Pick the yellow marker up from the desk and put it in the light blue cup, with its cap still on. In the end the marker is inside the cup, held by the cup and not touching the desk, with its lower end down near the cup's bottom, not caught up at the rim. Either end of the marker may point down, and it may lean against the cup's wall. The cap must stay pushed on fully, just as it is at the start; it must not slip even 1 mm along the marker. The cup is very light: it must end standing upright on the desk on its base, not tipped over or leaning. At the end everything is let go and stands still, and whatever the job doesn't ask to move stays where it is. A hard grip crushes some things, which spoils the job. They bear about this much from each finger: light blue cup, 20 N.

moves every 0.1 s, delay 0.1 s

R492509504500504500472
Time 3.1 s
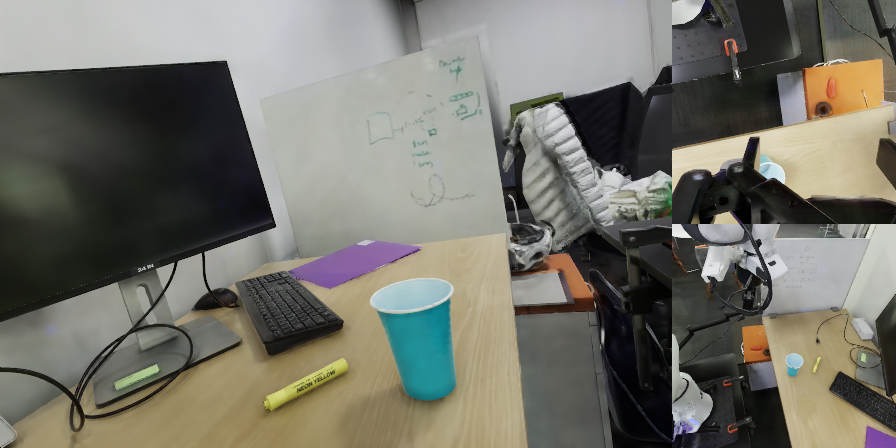C509 R564442343505595469451476416088e677390343

R484517507501508500472
R468535514502517499474
R455549520503524499484
R446560524503529498493
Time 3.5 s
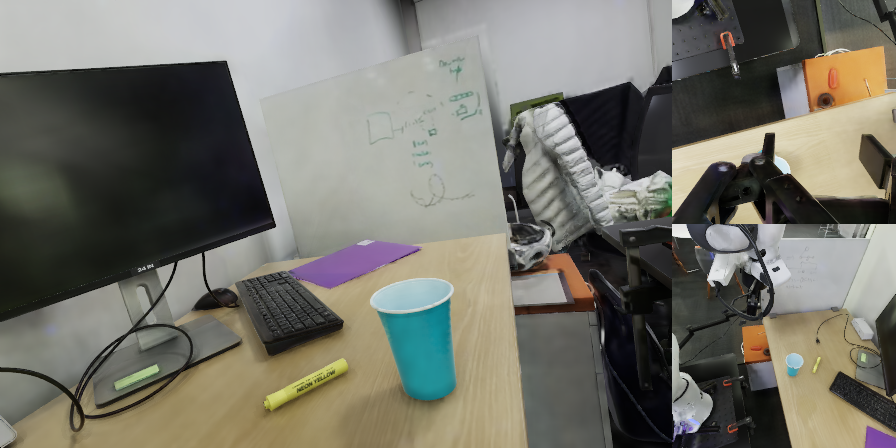C509 R557449346501596471442477422059e673388342

R443565524503531497500
R441567524502533496500
R441566523501533496500
R440566523501534497500
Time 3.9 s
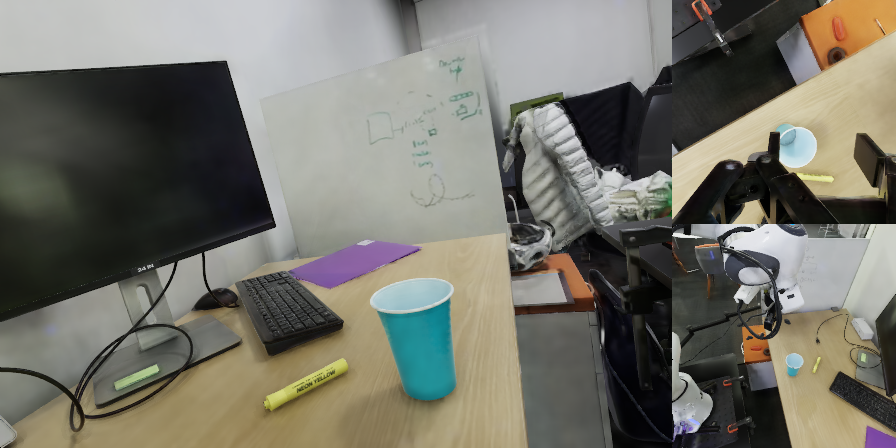C509 R543466353495597475422481440060e662384342

R440566523501534497500
R441566522501535496500
R441567522500536496500
R440566522500536496500
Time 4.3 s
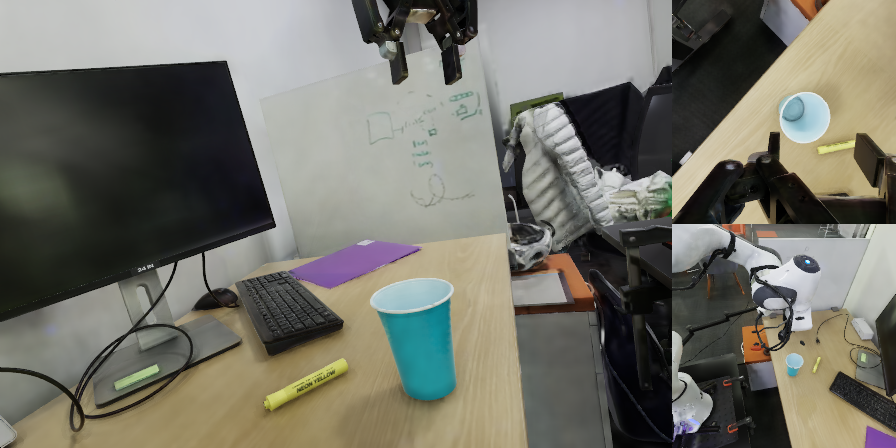C509 R527486361490597480406484469060e642380346

R438566523500537496500
R438567524500537495500
R439568523500537495500
R441568522499537495500
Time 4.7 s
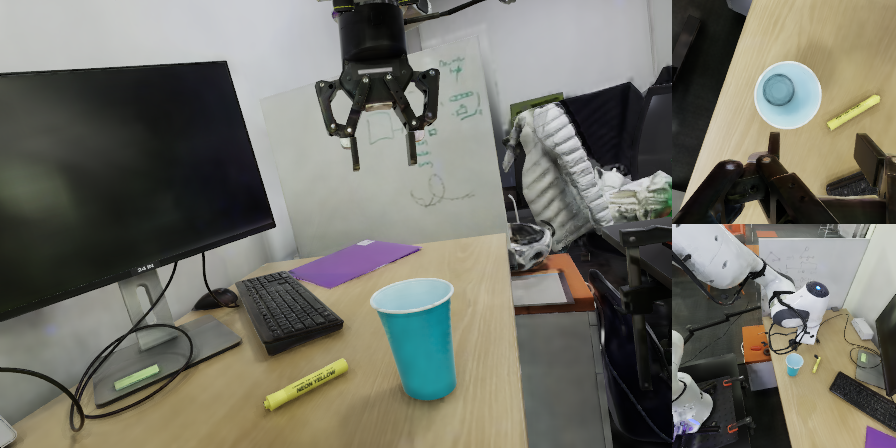C509 R512506367487598485401488505060e620383355

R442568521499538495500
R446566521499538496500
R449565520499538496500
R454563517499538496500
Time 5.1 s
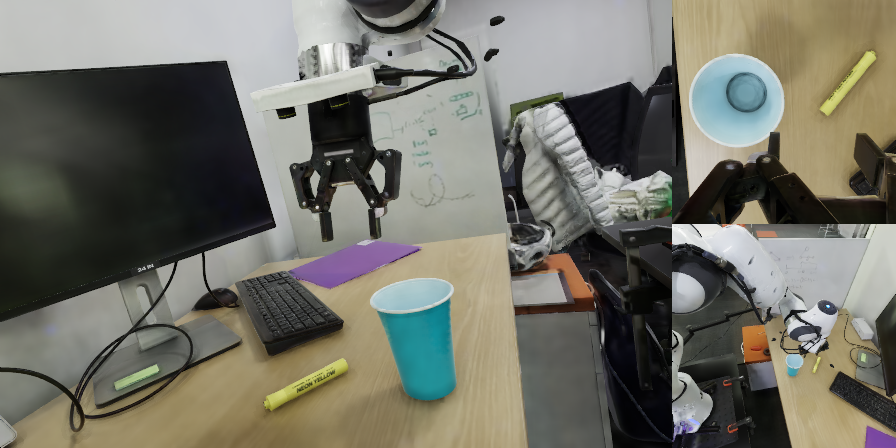C509 R498526373487599488410494542060e599392364

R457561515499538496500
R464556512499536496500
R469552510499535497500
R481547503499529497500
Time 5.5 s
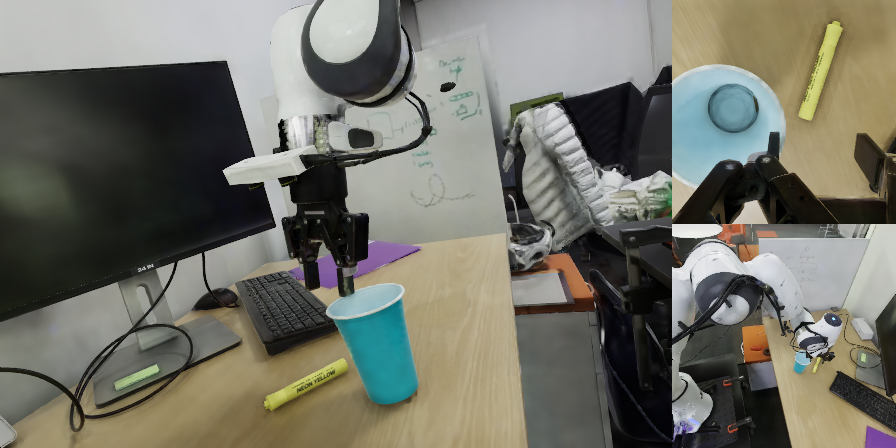C509 R486542379487599492434498575060e583404366

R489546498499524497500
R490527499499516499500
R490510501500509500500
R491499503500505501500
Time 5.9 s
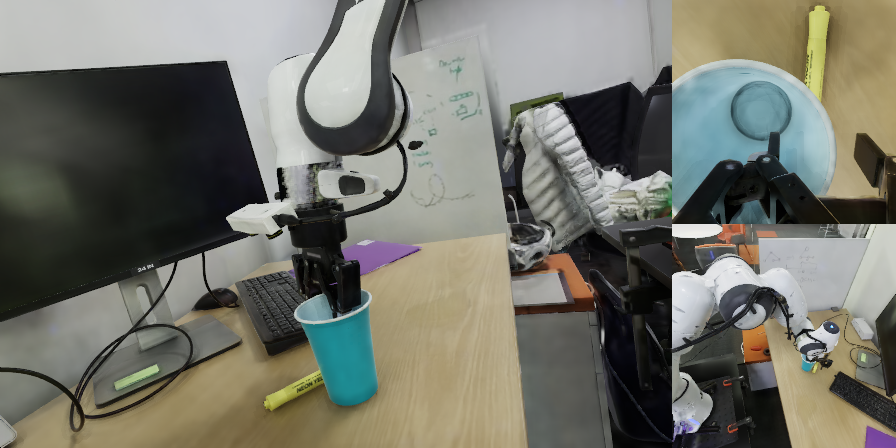C509 R486554378489599493448501585060e576411365

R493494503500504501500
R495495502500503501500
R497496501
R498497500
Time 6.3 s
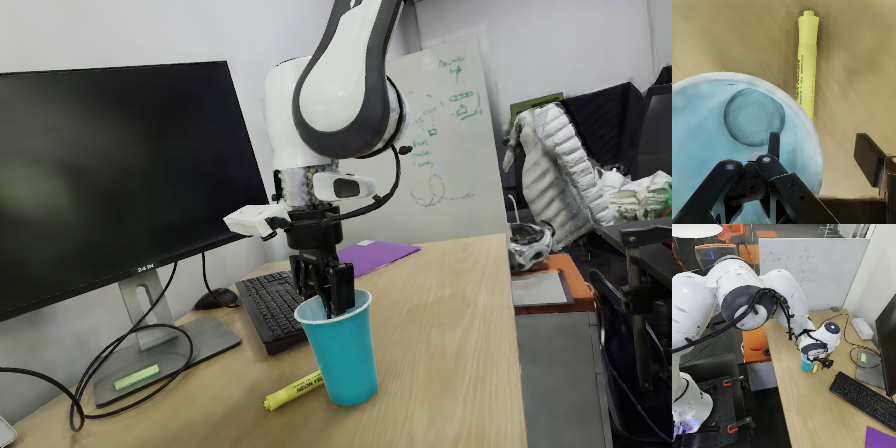C509 R484554379488599493450500587060e575412365

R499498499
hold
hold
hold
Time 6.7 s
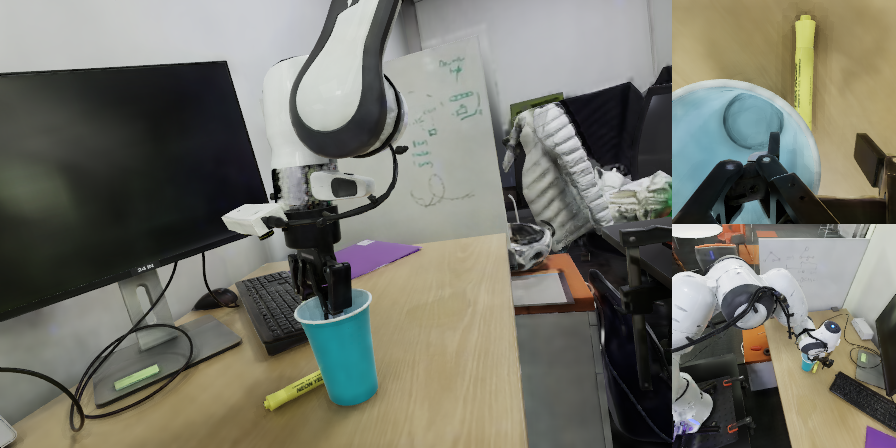C509 R483554378488599493451500587060e575412364

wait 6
R501491500
R501482500
R501465500
R503451499
R501441496
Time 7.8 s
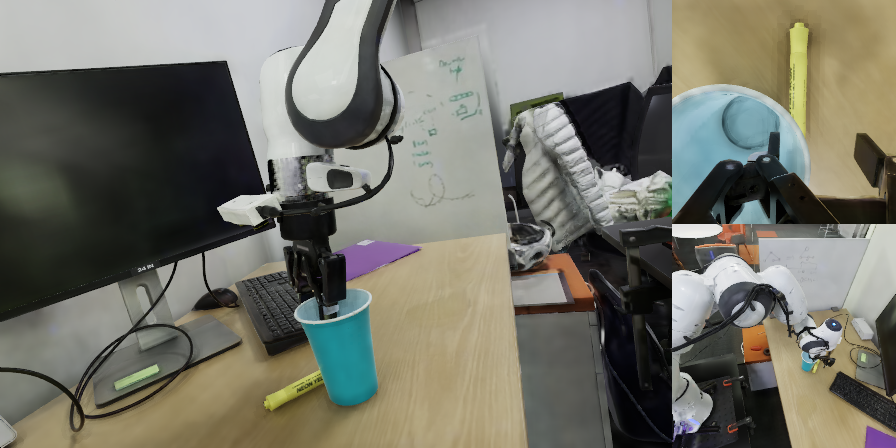C509 R482548379487599493451499587060e578409363

R500436493
R490447484505500489500
R480459478510499481500
R465483473514499477500
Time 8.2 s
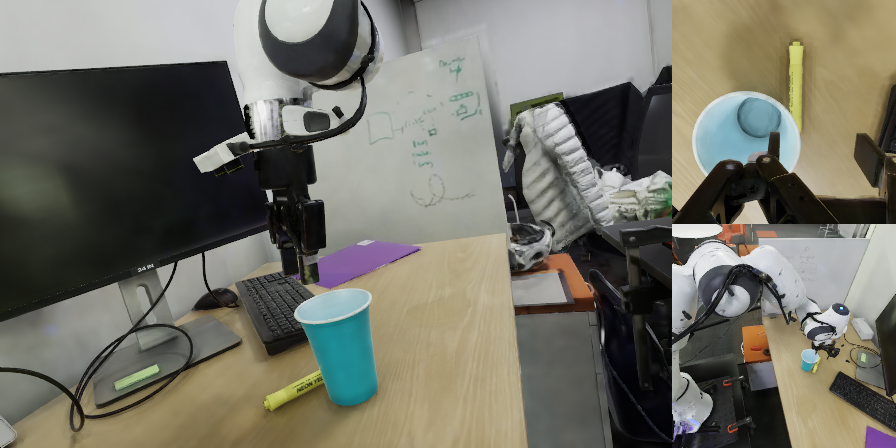C509 R480531376491599494451501587060e582404360

R452504472515499477500
R449530479515500479500
R450548488515500480500
R461553499512500486500
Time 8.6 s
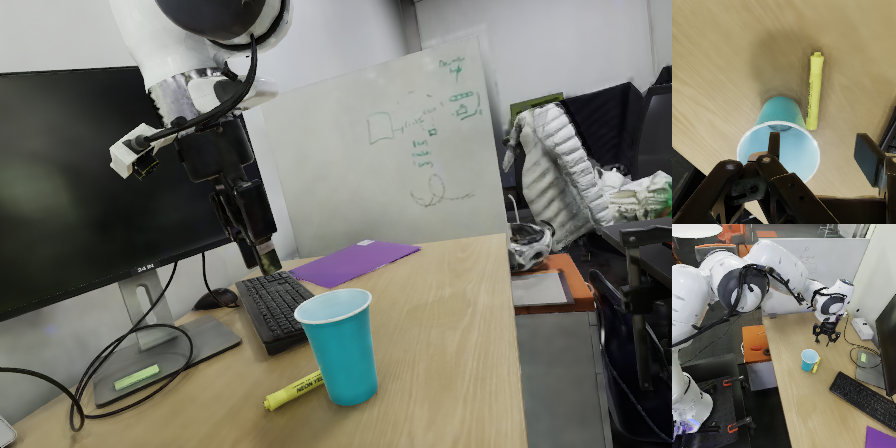C509 R471528363517598505451504587060e572416352

R466547506509499493500
R475529510506499497500
R485514512504500499500
R491505511503500499500
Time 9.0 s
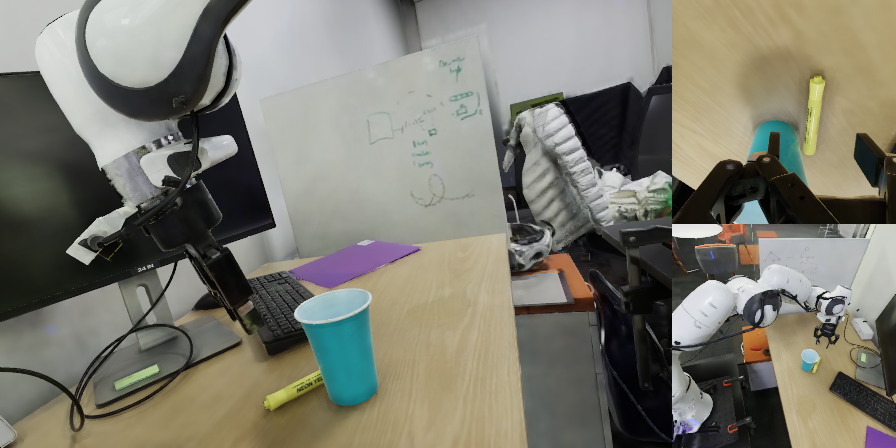C509 R464539362522597510450502587060e563433350

R496501510
R498502509
R500505509
R500507508
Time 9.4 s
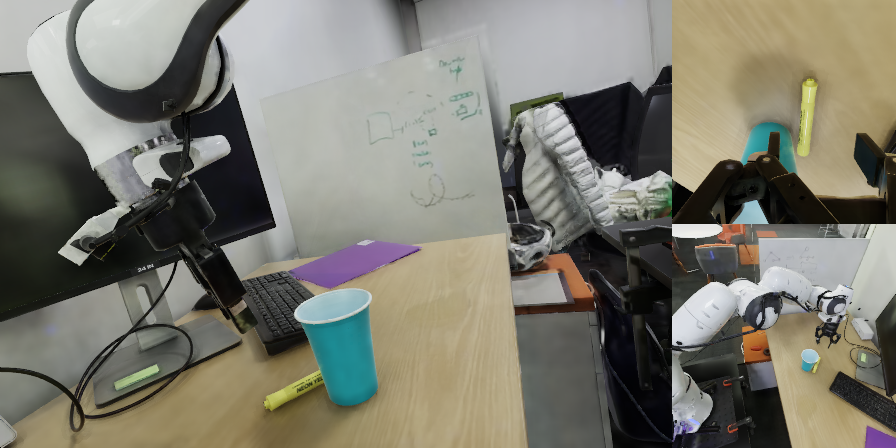C509 R463538364522597512450501587060e562435350

R500506506
R499504503
hold
R499499498
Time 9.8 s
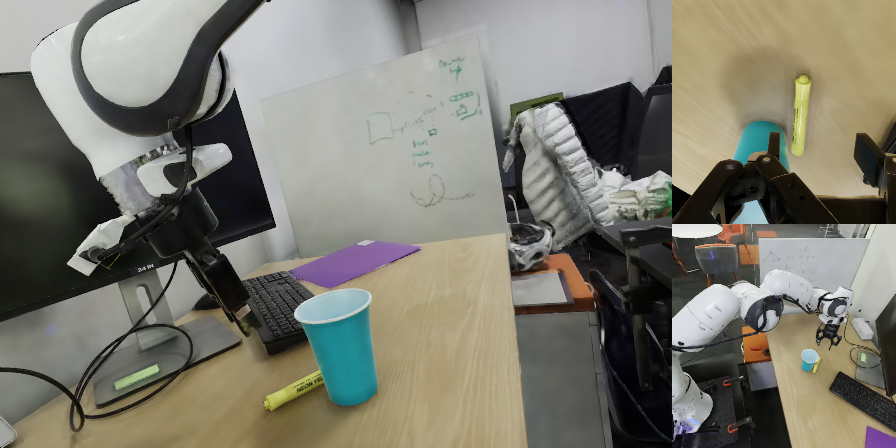C509 R463540365523596513450500587060e561437350

R500498497
R501498498
R501499498
R502499498
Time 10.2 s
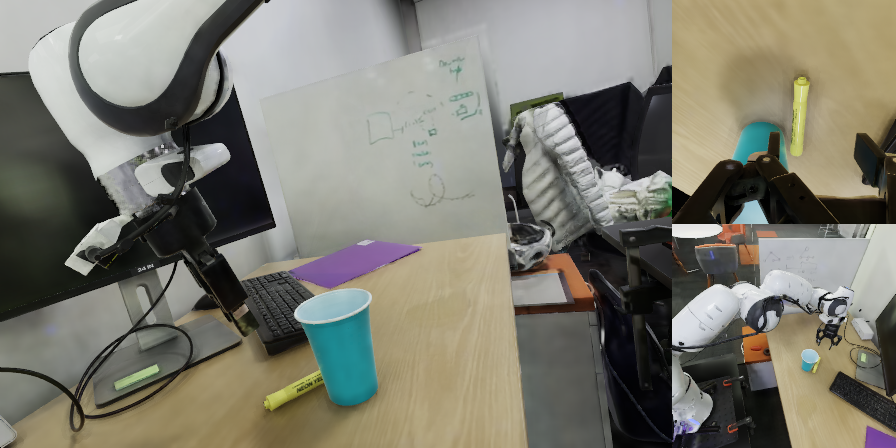C509 R462540365523597513450500587060e561438350

R502499499
R502499499
hold
R502499500
R502507501
R503516501
R505533502
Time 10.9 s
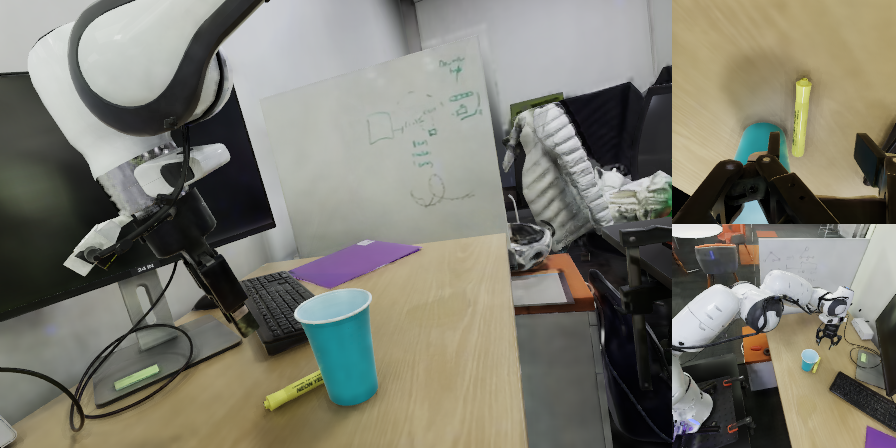C509 R463540365523596513450500587060e561438350

R504549503
R502557503
R500559503
R498551503
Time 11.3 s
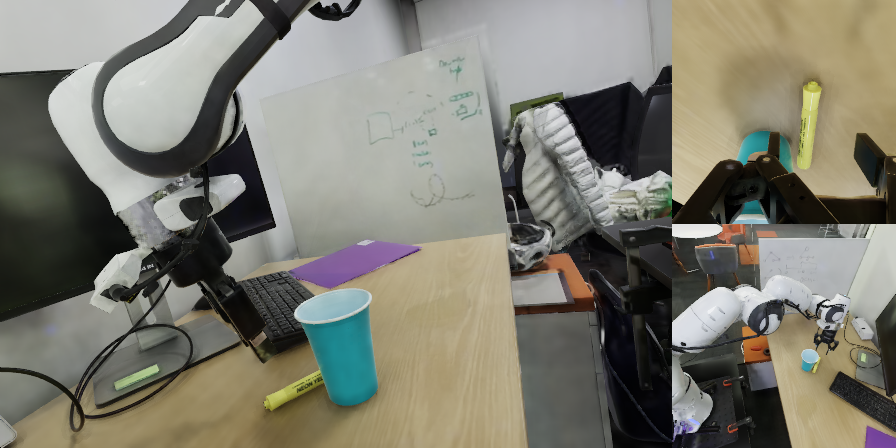C509 R466551366525596513450501587060e560441351

R496541502500500503500
R494530502500500503500e497518494
R493522501500500503500e497516494
R491517501500500504500
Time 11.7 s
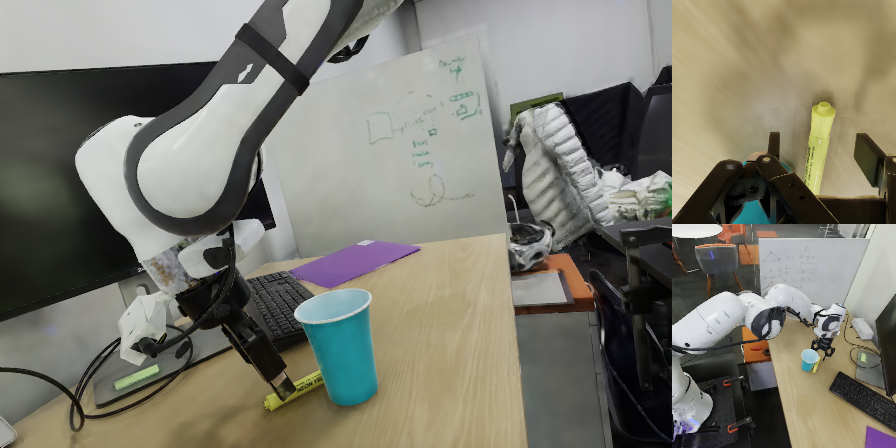C509 R468563366526596513451502587060e559447351

R490514500500499504500
R490511500500499504500
R491508500500499503500
R491506500500499503500
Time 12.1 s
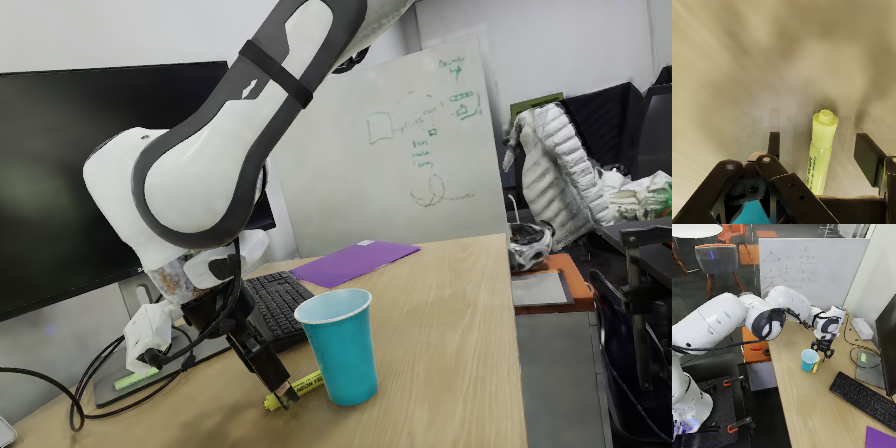C509 R468566366525596513451501587060e558449350

R491506500500499503500
R491505500500499503500
R491506500500499503500
R492505500
R494504500
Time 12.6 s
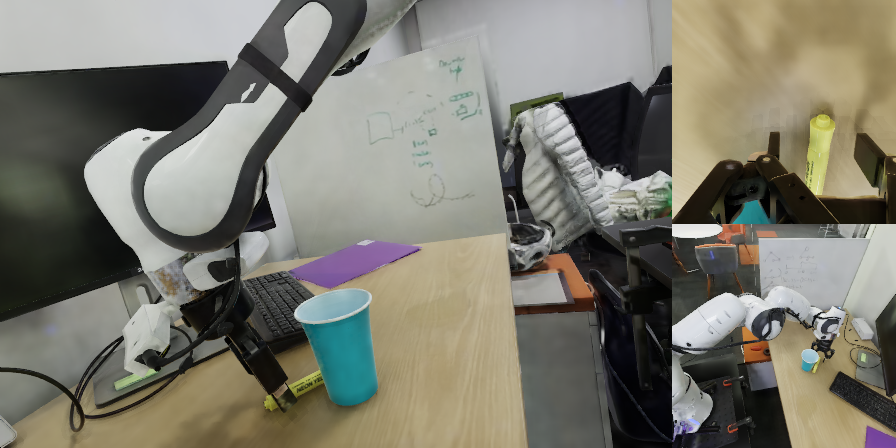C509 R467566367524596512452501588060e558449350

R496503500
R498501501
hold
hold
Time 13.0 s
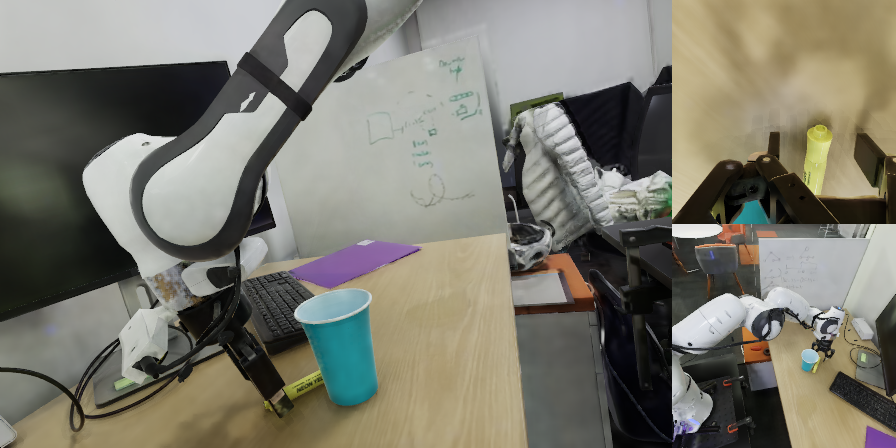C509 R465567366523596513450500587060e558451349

hold
hold
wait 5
R502499499500500500460
R501500499500500500460
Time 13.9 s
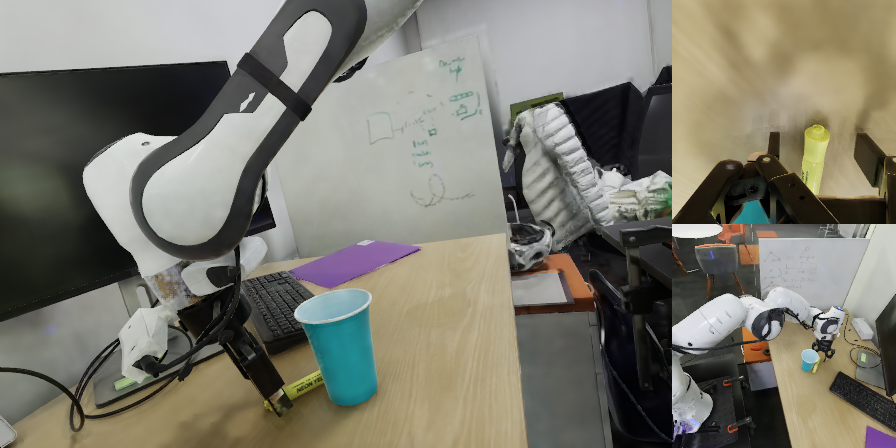C509 R465567367523597513450500587058e558451349

R501500499500500500460
R501500499500500500460
R501500499500500500461
R501500499500500500470
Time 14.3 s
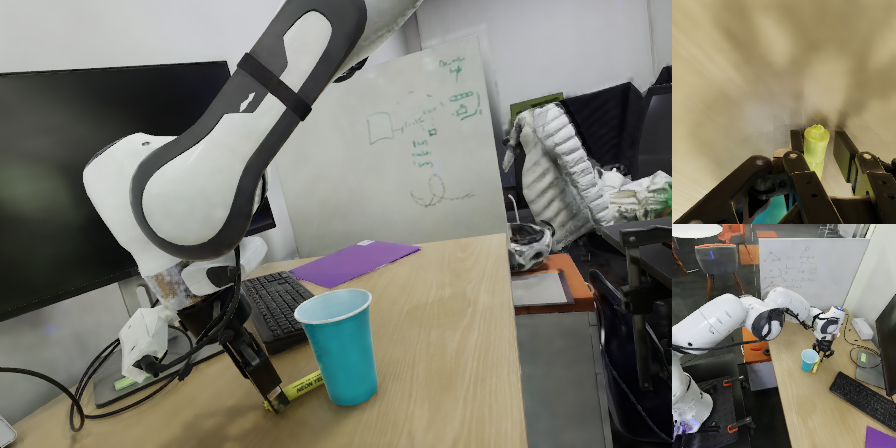C509 R465567367523597513450500587025e558451349

R501500499500500500479
R501500499500500500484
R501500499500500500484
R501500499500500500484
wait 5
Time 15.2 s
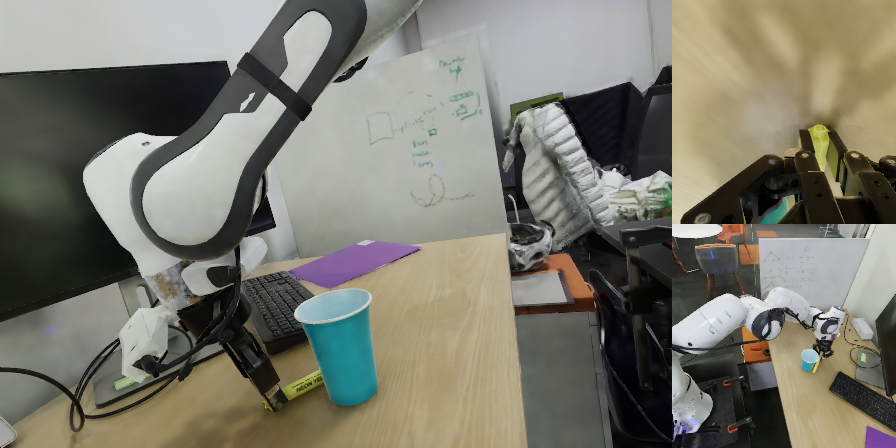C509 R465567367523597513450500587016e558451349

hold
hold
hold
hold
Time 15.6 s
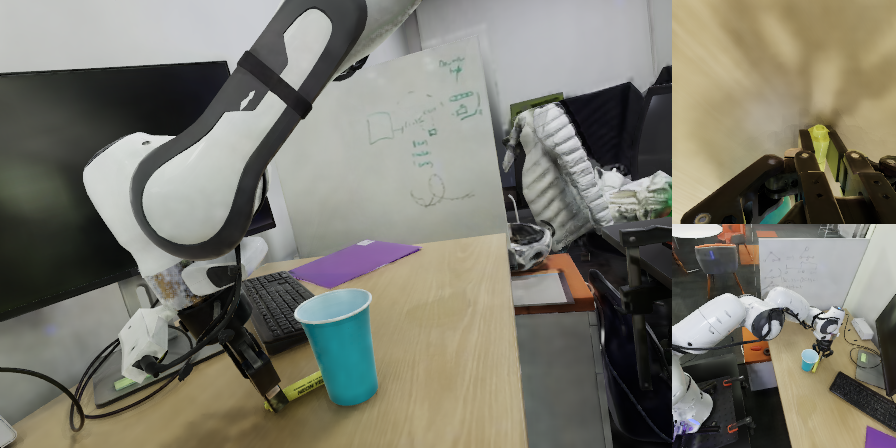C509 R466567366523597513450500587016e558451349

R500500502
R500500502
R500500502
R498488506500500501490
R495477509499499502490
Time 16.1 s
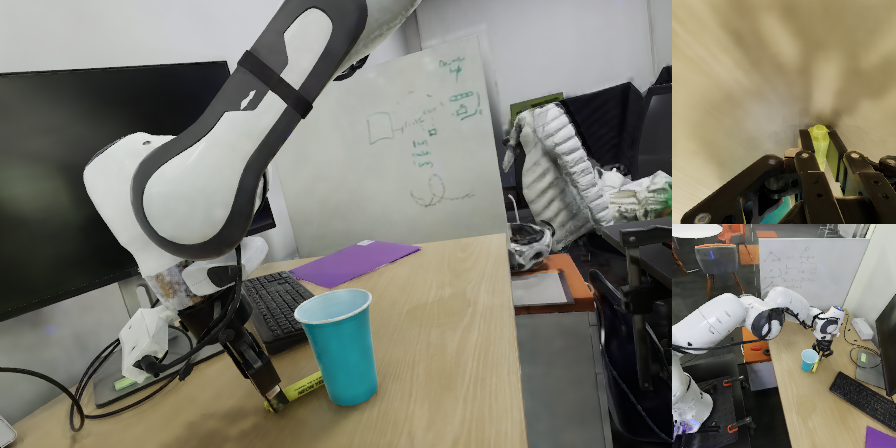C509 R466567366522597513450500587016e558450349

R495455510494494509490
R497456509494494508490
R504440506490490513490
R511431501485487517490
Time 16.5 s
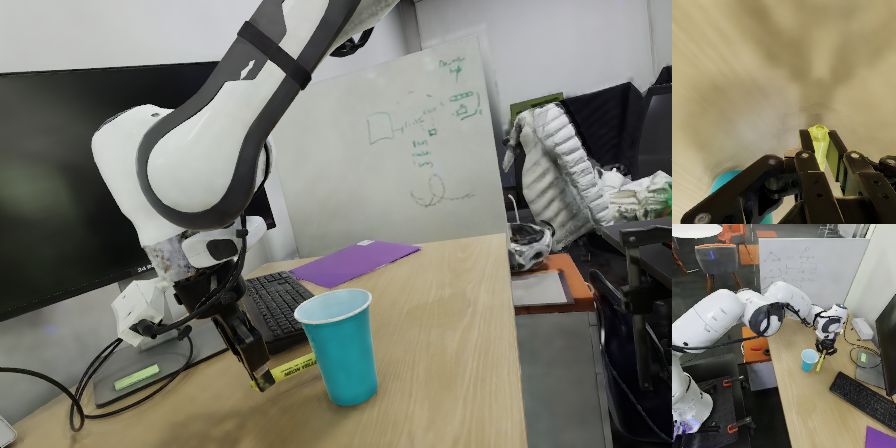C509 R461558370512599510446498584016e561438352

R516423498481484521490
R525419498477482521490
R530419500476482522490
R532424503475481522490
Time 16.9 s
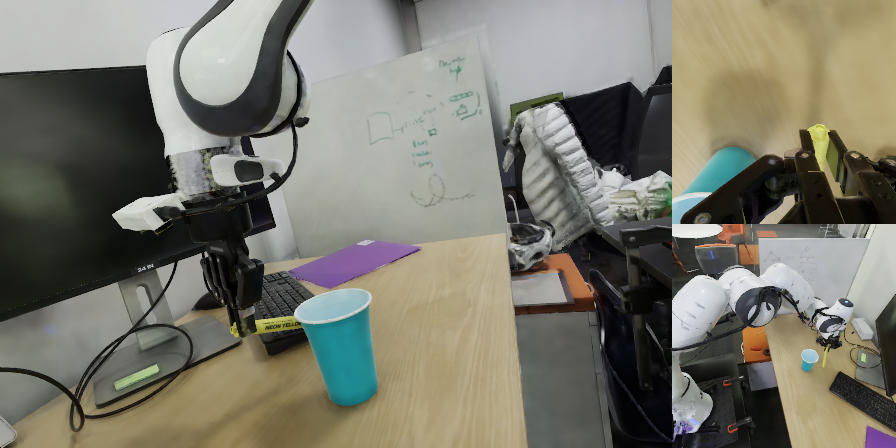C509 R461540369492599494434499575016e570420358

R531429506475481521490
R529437509475482521490
R525442512475482520490
R522450513473482519490
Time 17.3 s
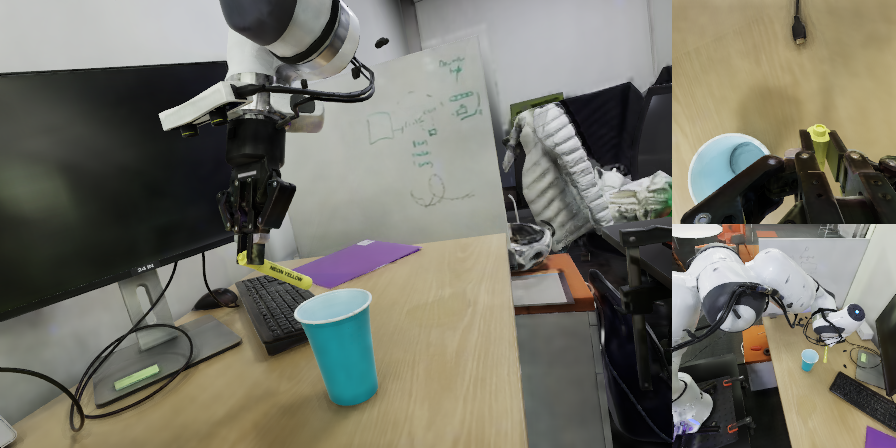C509 R469520371474590466421501562016e585404371

R519454513471482518490
R513460514470482517490e512506535
R508465516470483516490e503517538
R500471514474486514490
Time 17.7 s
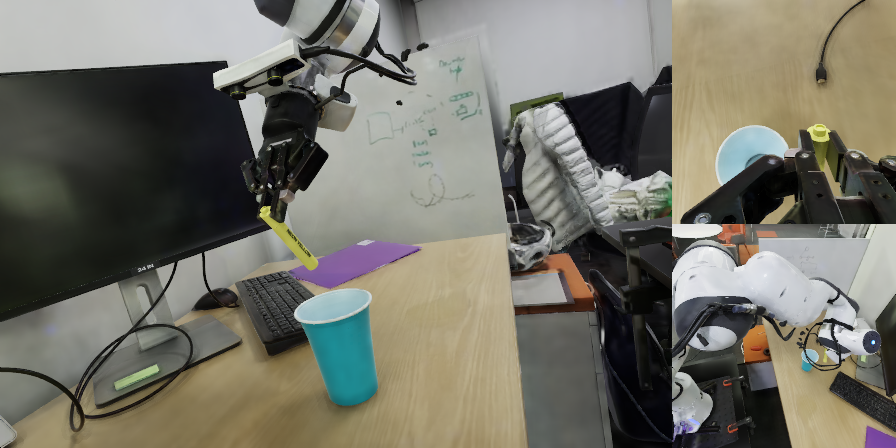C509 R478510374470574439411502546016e594400380

R492478513478489512490
R486485509484493508490
R483488505489496506490
R482489504492498505490
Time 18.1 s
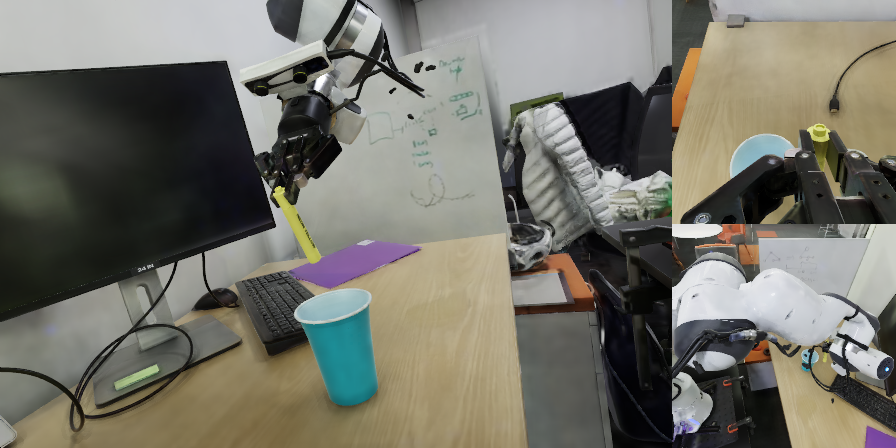C509 R481506377472560425407502536016e594403387

R484488503494499504490
R486487505494499504490
R487487506494500503490
R488490508495500503490
